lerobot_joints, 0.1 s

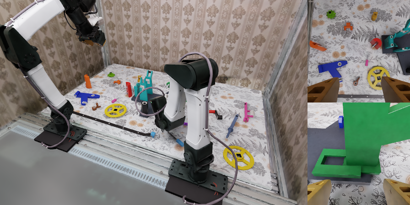R joints 54 102 19 50 44 23, 286 -111 42, 92 7 -39, 8 -100 2, 62. L joints -11 76 100 -81 -5 -9, 283 272 331, 54 0 -84, 2 -100 1, 51. Camera -405 -304 598, 76 31 -58, 38 -92 0
{"right_j1.pos": 53.9, "right_j2.pos": 101.5, "right_j3.pos": 18.6, "right_j4.pos": 50.4, "right_j5.pos": 44.5, "right_j6.pos": 22.9, "right_grip.pos": 67, "left_j1.pos": -10.8, "left_j2.pos": 75.8, "left_j3.pos": 99.9, "left_j4.pos": -81.5, "left_j5.pos": -5.3, "left_j6.pos": -9.3, "left_grip.pos": 55}

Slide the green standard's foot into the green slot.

{"right_j1.pos": 53.5, "right_j2.pos": 101.8, "right_j3.pos": 19.7, "right_j4.pos": 51.6, "right_j5.pos": 47.2, "right_j6.pos": 23.3, "right_grip.pos": 68, "left_j1.pos": -10.8, "left_j2.pos": 75.8, "left_j3.pos": 99.9, "left_j4.pos": -81.5, "left_j5.pos": -5.3, "left_j6.pos": -9.3, "left_grip.pos": 53}
